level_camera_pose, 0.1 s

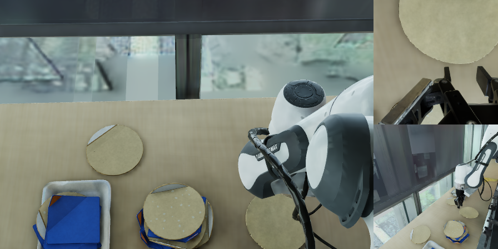R 193 1176 589, -2 100 -1, -99 -2 11, 40. Camera 1211, 0 85 53, 100 0 0
R548794397498600499401498511040

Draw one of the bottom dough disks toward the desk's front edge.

R549799399500600500401500510040
